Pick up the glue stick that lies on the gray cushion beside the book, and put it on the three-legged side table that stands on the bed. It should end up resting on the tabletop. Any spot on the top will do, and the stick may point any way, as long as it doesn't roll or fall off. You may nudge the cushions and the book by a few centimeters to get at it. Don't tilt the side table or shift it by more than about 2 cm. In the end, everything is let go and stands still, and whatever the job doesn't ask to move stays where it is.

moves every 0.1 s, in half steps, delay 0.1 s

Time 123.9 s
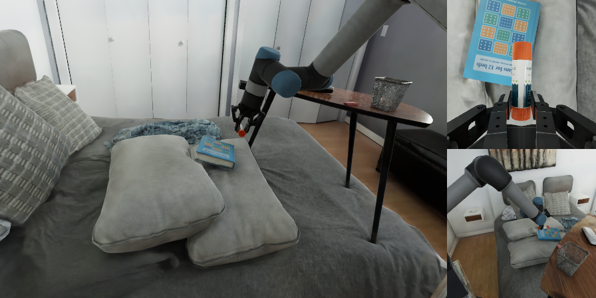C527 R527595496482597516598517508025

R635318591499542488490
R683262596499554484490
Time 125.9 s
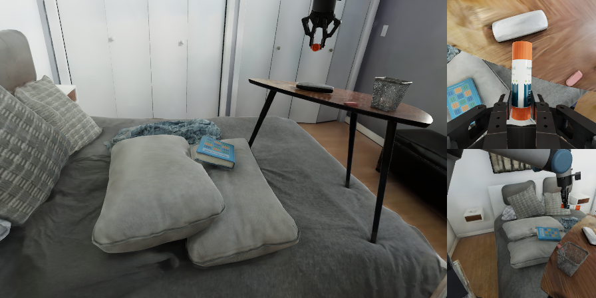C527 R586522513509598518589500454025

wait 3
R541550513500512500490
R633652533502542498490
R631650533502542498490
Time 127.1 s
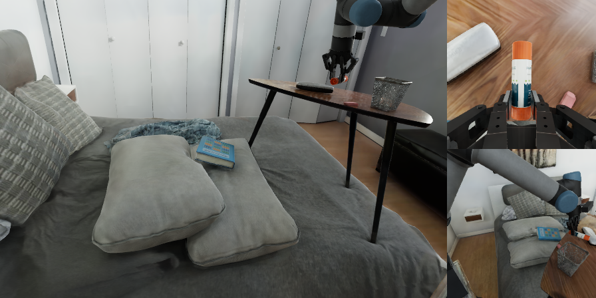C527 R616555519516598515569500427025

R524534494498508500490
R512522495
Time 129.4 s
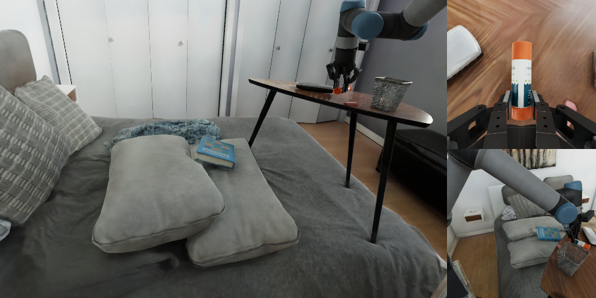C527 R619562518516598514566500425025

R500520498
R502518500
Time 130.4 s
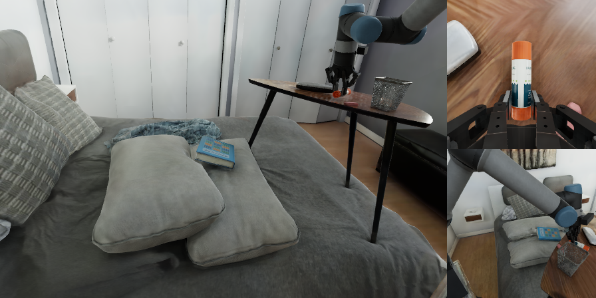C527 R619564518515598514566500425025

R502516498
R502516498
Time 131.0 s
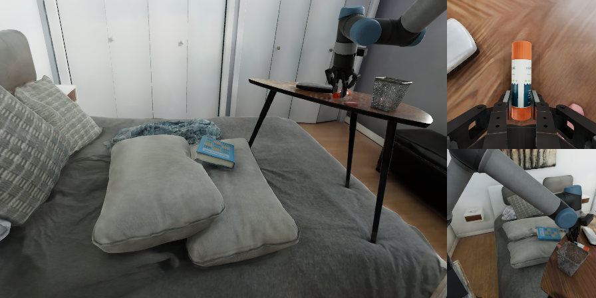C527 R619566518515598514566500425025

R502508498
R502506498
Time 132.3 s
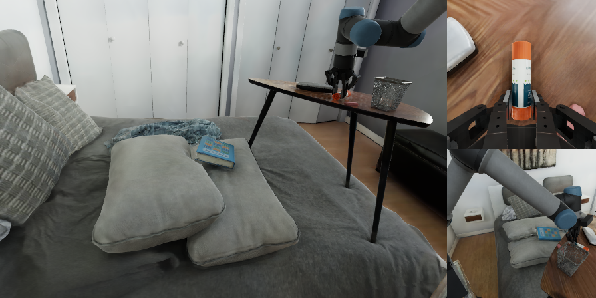C527 R619567518515598514566500425025

R500504498498500500530
R500504498498500500530
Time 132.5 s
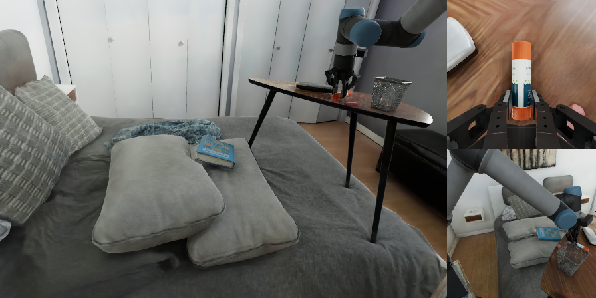C527 R619567518515598514566500425025

R500504498498500500530
R500504498498500500526
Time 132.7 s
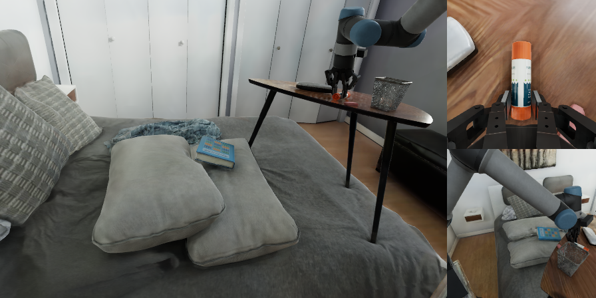C527 R619567518515598513566500425045

R500500500500500500510
hold
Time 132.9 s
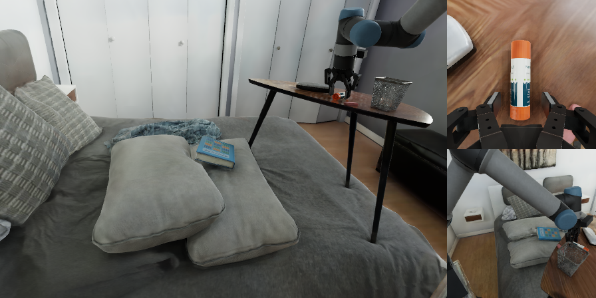C527 R619568518515598513566499425055

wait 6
R500486500
R500474500
R500462500
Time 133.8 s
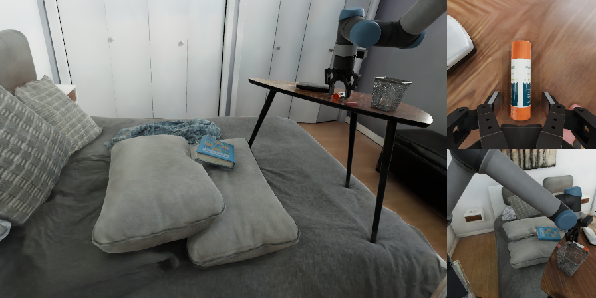C527 R619567518515598513566500425055

R500454500
R500450500
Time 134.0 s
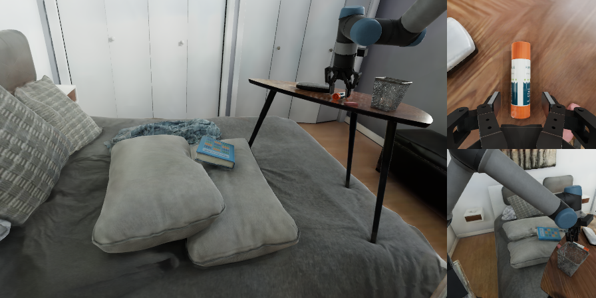C527 R619565518515598513566500425055

R500452500
R500450500
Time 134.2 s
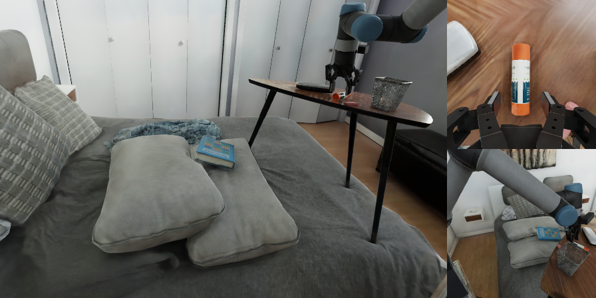C527 R619562518515598513566500425055

R500450500
R500448500
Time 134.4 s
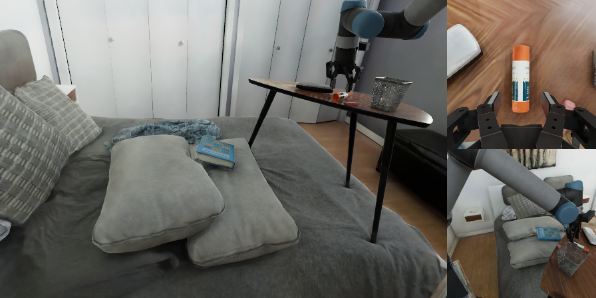C527 R619560518515598513566500425055

R500446500
R500446500
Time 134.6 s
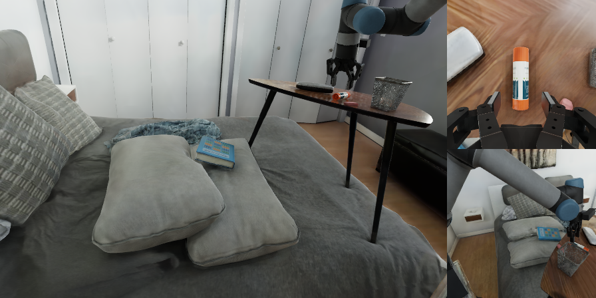C527 R619557518515598513566500425055

R500448500
R500460500
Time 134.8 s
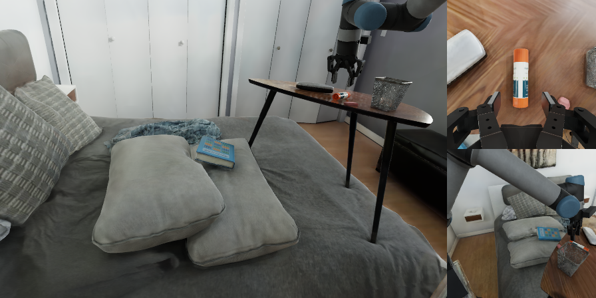C527 R619554518515598513566500425055

R500472500
R500482500
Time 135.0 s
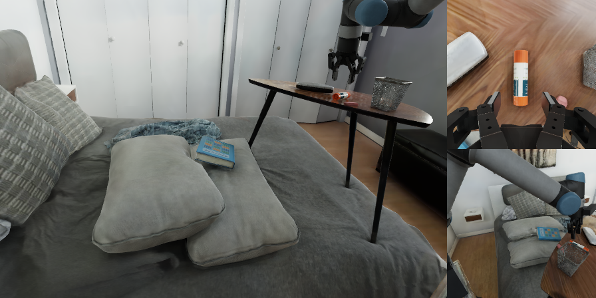C527 R619552518515598513566500425055

R500490500
R500494500
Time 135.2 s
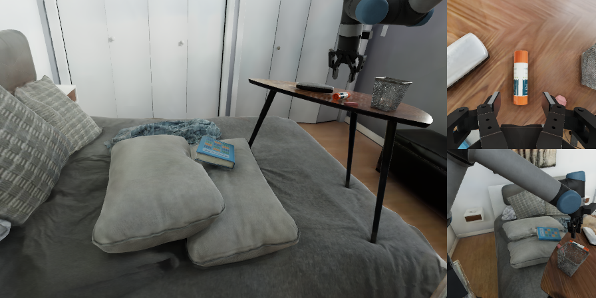C527 R619551518515598513566500425055

hold
hold
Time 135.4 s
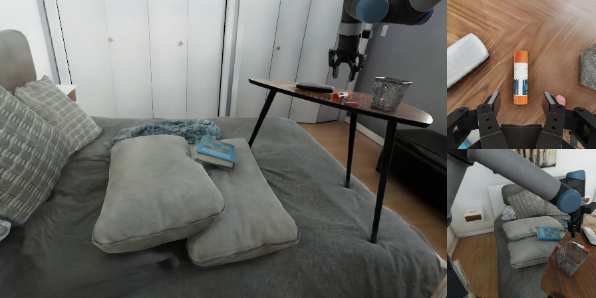C527 R619550518515598513566500425055

hold
hold
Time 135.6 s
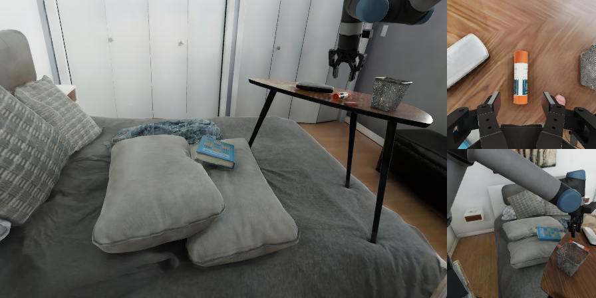C527 R619550518515598513566500425055

hold
hold
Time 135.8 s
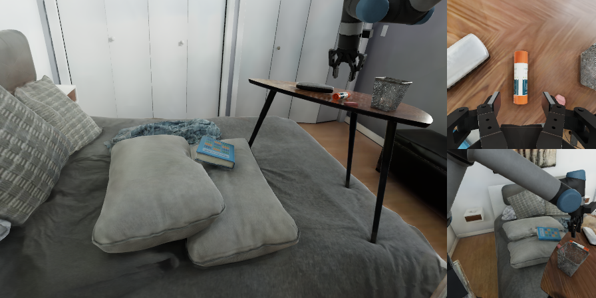C527 R619550518515598513566500425055

hold
hold
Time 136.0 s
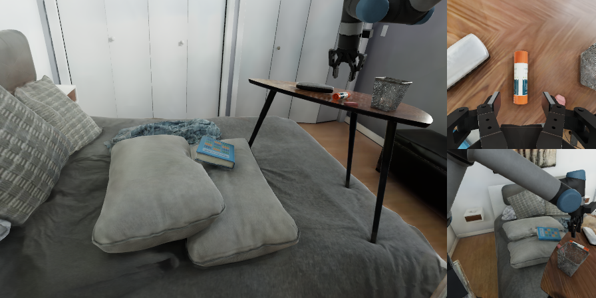C527 R619550518515598513566500425055

hold
hold
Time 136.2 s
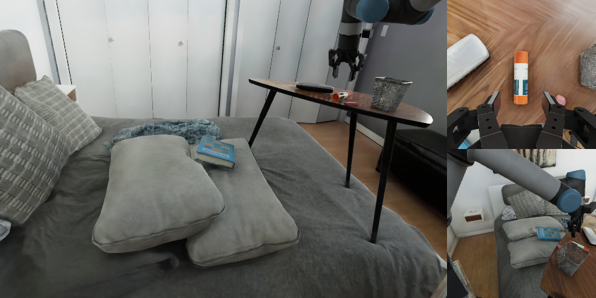C527 R619550518515598513566500425055

hold
hold
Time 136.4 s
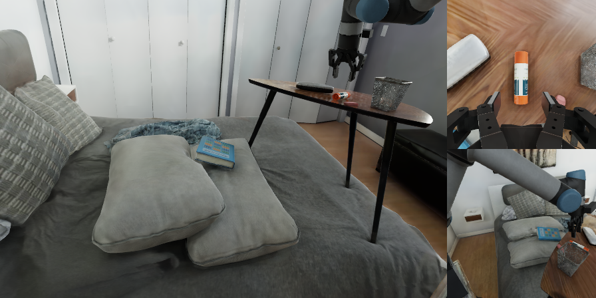C527 R619550518515598513566500425055

hold
hold
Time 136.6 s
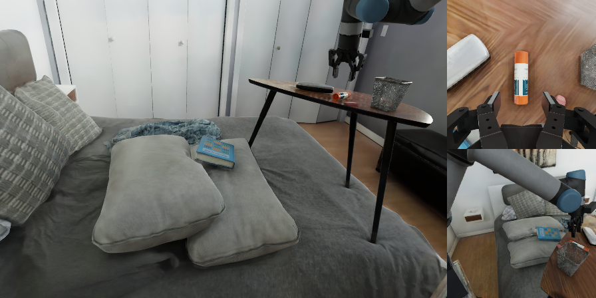C527 R619550518515598513566500425055

done
